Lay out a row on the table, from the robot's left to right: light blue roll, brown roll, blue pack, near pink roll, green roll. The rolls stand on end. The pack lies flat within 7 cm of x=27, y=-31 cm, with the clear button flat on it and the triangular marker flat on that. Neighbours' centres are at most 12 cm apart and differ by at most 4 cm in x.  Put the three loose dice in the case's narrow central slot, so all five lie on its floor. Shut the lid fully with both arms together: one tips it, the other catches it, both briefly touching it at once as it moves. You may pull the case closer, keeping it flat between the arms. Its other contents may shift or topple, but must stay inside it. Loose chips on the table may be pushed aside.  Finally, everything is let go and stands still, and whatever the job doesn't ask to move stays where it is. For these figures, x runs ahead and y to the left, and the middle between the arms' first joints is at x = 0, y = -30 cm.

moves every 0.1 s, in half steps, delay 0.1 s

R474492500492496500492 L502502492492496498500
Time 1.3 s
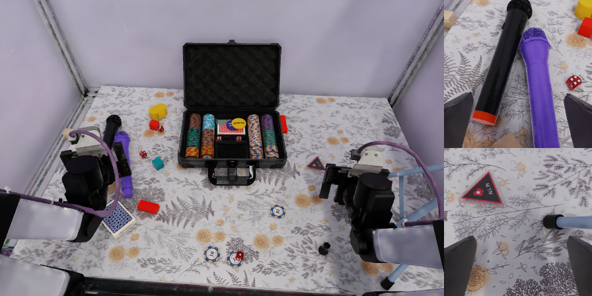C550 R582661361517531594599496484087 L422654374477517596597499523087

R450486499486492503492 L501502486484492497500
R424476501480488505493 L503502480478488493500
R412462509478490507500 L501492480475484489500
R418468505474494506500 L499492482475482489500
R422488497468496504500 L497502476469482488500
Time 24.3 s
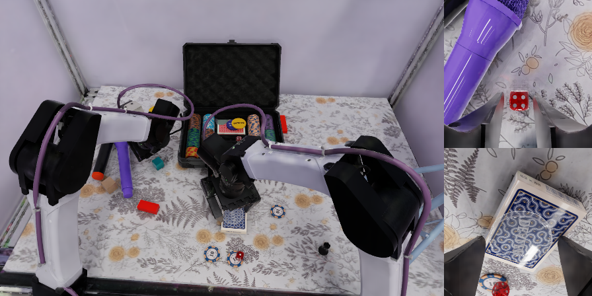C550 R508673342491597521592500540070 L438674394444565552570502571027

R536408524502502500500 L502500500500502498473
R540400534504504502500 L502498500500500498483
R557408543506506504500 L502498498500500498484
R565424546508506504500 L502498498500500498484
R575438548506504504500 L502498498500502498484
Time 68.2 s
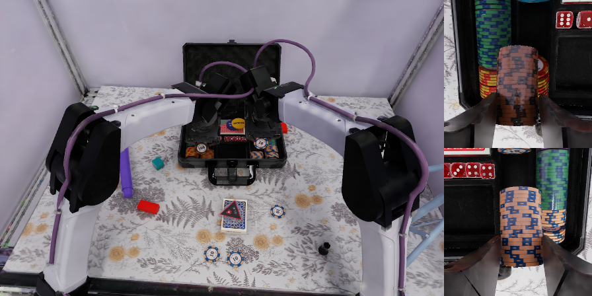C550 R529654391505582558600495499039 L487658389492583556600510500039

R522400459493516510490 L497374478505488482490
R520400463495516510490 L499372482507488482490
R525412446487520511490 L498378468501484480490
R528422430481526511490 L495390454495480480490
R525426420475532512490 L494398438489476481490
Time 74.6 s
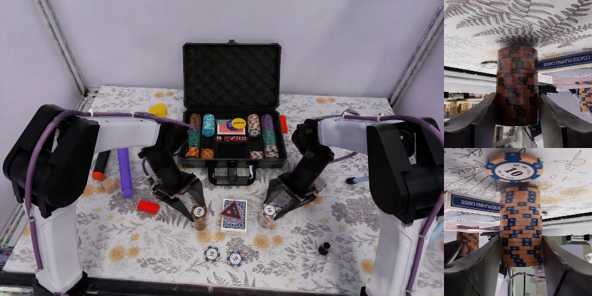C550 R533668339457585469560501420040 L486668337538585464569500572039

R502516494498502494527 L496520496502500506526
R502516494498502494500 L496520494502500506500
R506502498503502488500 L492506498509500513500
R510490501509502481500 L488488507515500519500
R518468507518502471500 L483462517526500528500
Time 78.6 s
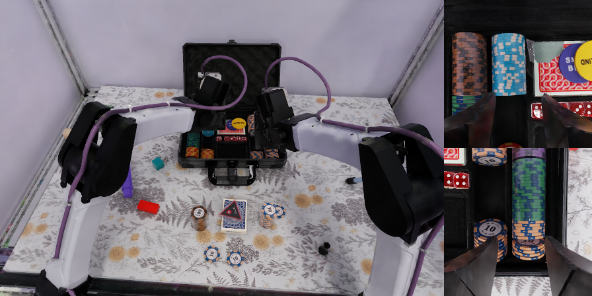C550 R536658393504566575600494500046 L493660414504560580600498497044

R519512549524504495500 L482512529512492505500
R519518545522504493500 L482510529510492505500
R521520545520504493500 L482510527510492507500
R520514539518504495500 L482510527508492506500
R520508535516506495500 L483508525508494506500
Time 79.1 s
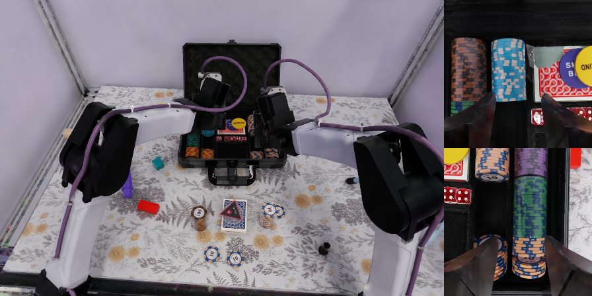C550 R536660397503562579600493502046 L492661415502558581600500498044

R520504531514506495500 L487502519506496504500
R518504527512506495500 L495492512506498502500
R516506527512506495500 L502490506
R518506525512506495500 L506492502
R515506523510506495500 L506496498
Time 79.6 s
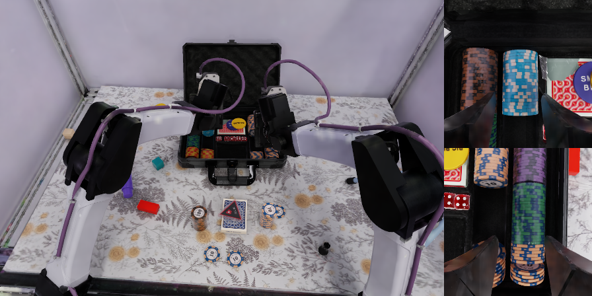C550 R537660398503560580600492502046 L490662418499556583600502500044

R513502517508506498500 L506498496
R507494514508504500500 L506498496
R501488510506502502500 L506498496
R498492504 L506498496
R498496500 L506498498
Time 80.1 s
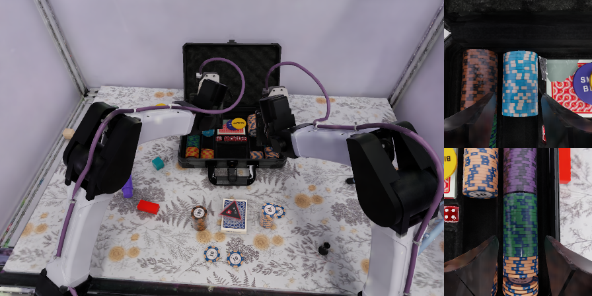C550 R538661401506556582600491499046 L490662418499556583600502500044

L504498498
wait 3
R500512498 L502508500
R502526500 L502520502
R502536500 L502530502
R500544500 L502538502
R500546502 L502548500
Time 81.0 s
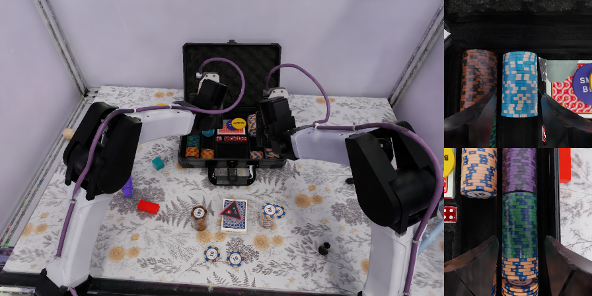C550 R539664400506557582600491499046 L490662418499555584600501500044

R496542502 L500554498
R496536504 L500558496
R496532504 L500556496
R496524504 L500544496
R496518502 L500534496
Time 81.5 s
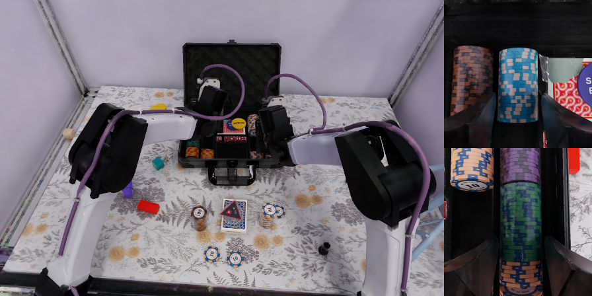C550 R539669401506556583600491499046 L491668419499555583600501500044

R498518498 L498528494
R500518496 L498526494
R500518496 L496528494
R500518494 L496528494
R500516494 L498524494
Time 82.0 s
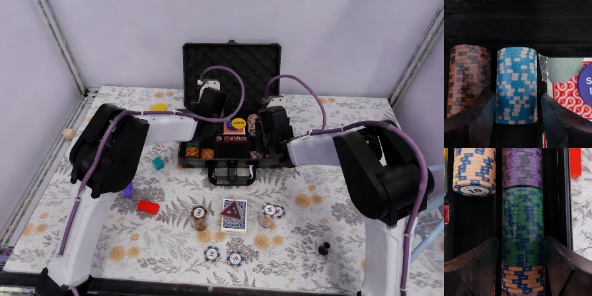C550 R539669402505555584600492499046 L491669419500555584600501500044

R502516492 L498522494
R502518492494500498460 L496514496496500502460
R502518492494500498460 L496514496496502502460
R499516490494498498463 L500514496496502500461
R499516490494498498462 L500514494496502500461
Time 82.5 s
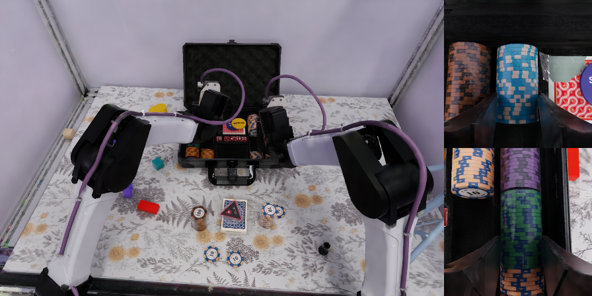C550 R539669402506554584600492498039 L491669419499554584600501500039

R499516490494498498462 L500514496496502500461
R500516492 L500514494
R500496498498498498490 L498492502498502500490
R500474506502498498490 L499472510502502500490
R501448512500498500490 L499444514
R499422516 L499416518
R499388514496500506490 L499380518496502500490
R499354514495500510490 L501346518494500498490
R497358514501500512490 L501352522
R500332508503504516490 L495340510502496494490
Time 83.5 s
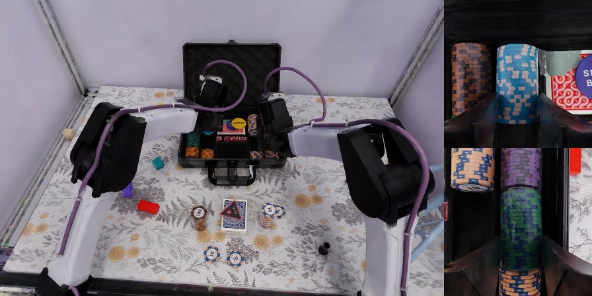C550 R539667400505566575599490502039 L492661418501562578600503496039

R499336516515506517490 L486378505504494496490
R497342518519506515490 L484396503506492496490
R493356520525504515490 L489400515513492491490
R495338514519504517490 L489370509509492489490
R495342516521506517490 L493364516513492487490
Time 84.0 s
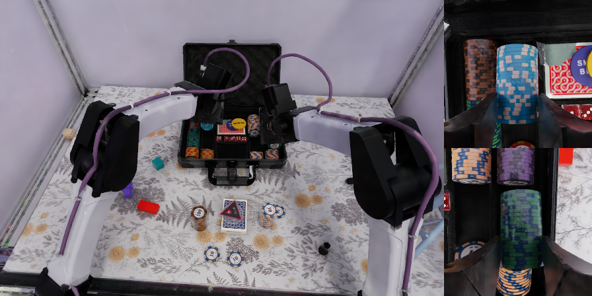C550 R540662399505571570600492501039 L490659414499570571600507495039

R493346518523506515490 L495362524519490487490
R493356524529506514490 L496388526521490489490
R492358535535506514490 L491412519517492491490
R487352547541504516490 L493410522519492491490
R487348553543506515490 L498406528523492489490
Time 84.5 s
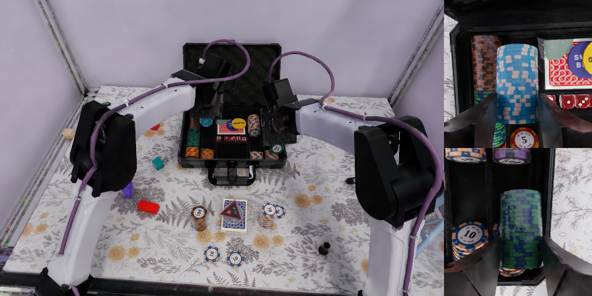C550 R541661395505577563600492502039 L490654414499572569600506496039

R487354549543504515490 L498408528523492489490
R497368522527506514490 L486420495511492491490
R511400491509506509490 L473434458496492494490
R522442465486506507490 L464444428484492495490
R530488438468506502490 L456462405474494498490
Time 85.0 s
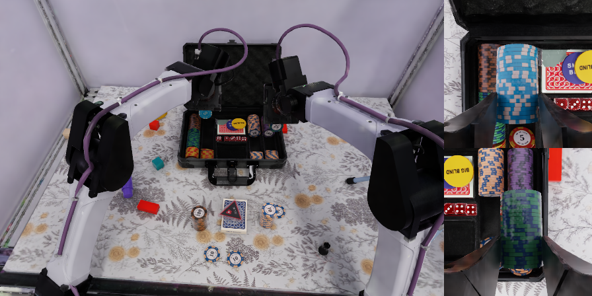C550 R540639400501567574600500498039 L489643414499570572600501500039

R533520420458504501490 L455488393466496500490
R531530412454504499490 L453516383460496500490
R522522427464502500490 L464528404464498502490
R520510429466502502490 L466532402462498502490
R520506429466504502490 L468528400462496500490
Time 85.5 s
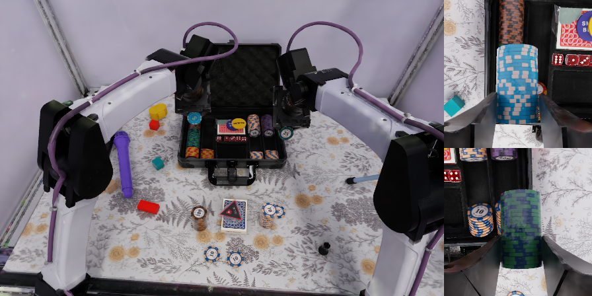C550 R545642389503581559600500494039 L482639399497579561600501504039

R523506422462504502490 L463526388458494501490
R520506433468504502490 L468520402464496500490
R520514427466506502490 L468520398464492498490
R519518421462508502490 L469526392462490498490
R519518415458510503490 L466534378456488499490
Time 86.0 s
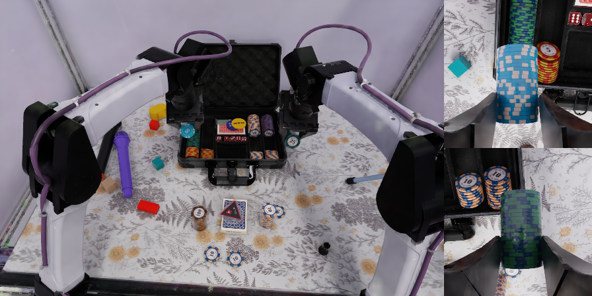C550 R548642380504589546600500491039 L477640386496587549600499508039

R518520409456512505490 L468536372452484499490
R518524405454514505490 L470536368452482497490
R516528403454514505490 L474536371454482497490
R514530401452516507490 L474538367452480497490
R514532397450518507490 L476536365452478495490
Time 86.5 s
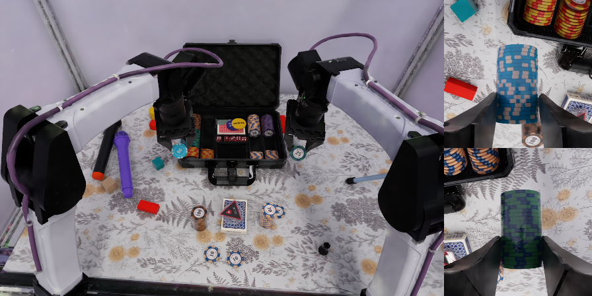C550 R550643370504595530598502482039 L473643370495595531598498520039

R512532399452518507490 L480536371454480495490
R511536393448520507490 L480536365451478493490
R511540387446520509490 L480534363451478493490
R511540387446520509490 L480534367451480493490
R511542379443522512490 L478538365447480491490
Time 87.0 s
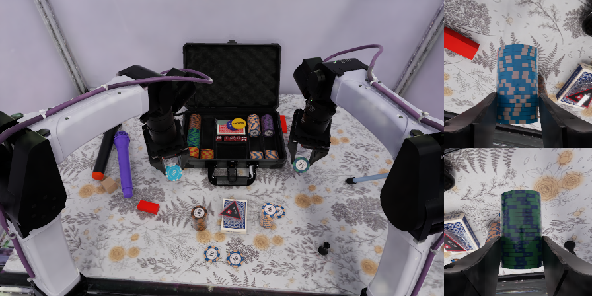C550 R552646361501599514595503470039 L470647354498599515594497533039

R510540373439522514490 L480542365443480487490
R505534385447518511490 L481540385447484489490
R503538386441516514490 L486546399443486485490
R501540388437516518490 L493550410439490482490
R499550390429516524490 L495562414433492478490
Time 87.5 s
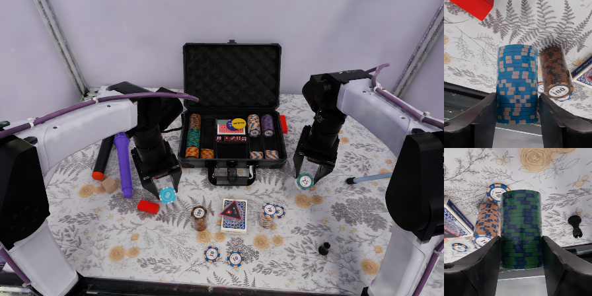C550 R553651352494600498591504459039 L467653343506600496590496543039

R501558392425514525490 L497568420431498478490
R496554404431508520490 L502560428439502482490
R491554410431502520490 L504548432445506483490
R487544415435498520490 L504532434451506485490
R489538417437498520490 L502526434453506487490
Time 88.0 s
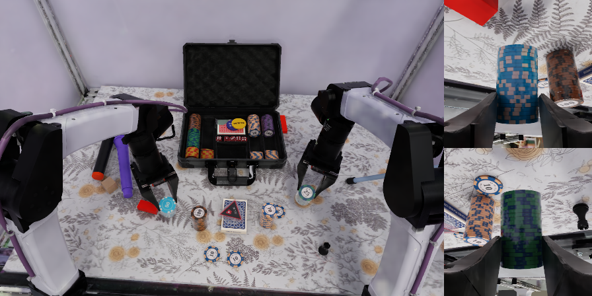C550 R554659347484597481587504452039 L467661341515597479588496547039

R491530420441498520490 L500524434453504489490
R493518422447498517490 L500518434457504491490
R491512424449496517490 L500510434459504492490
R491510426447496517490 L500506434462504494490
R489514427445496517490 L498506434464502496490
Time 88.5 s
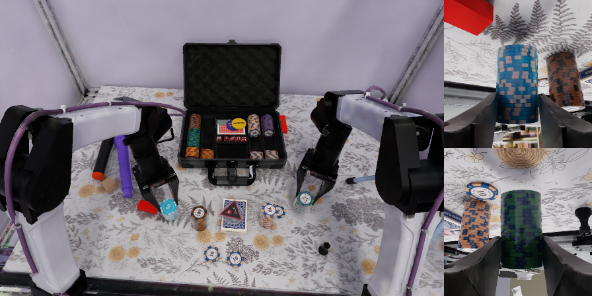C550 R554664346479594472587504451039 L467664341518595475589495546039

R490512429445498517490 L498506434464502496490
R490504430451498515490 L496504436466502498490
R490492430455498513490 L495496446470500498490
R490486430457498511490 L496490460478500499490
R492486430457500511490 L496488474486500501490
